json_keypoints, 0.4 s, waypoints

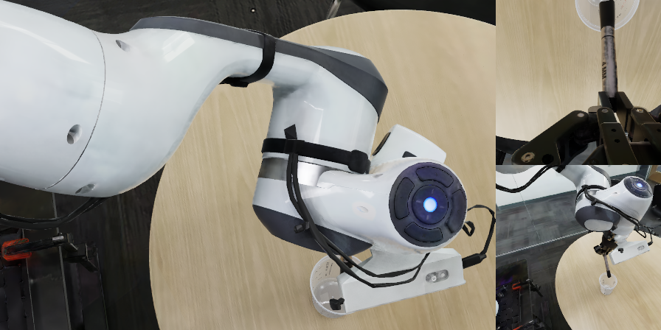R 601 7 261, 2 29 -96, -100 0 -2, 14. Camera 413 -234 1114, 9 36 -93, 97 -23 0
{"arm": {"points": [598.8, -28.5, 376.0, 618.1, 6.5, 261.6, 584.3, 6.6, 260.9]}}

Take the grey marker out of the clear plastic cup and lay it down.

{"arm": {"points": [519.9, 41.3, 381.5, 530.8, 35.4, 261.7, 510.9, 32.0, 261.7]}}
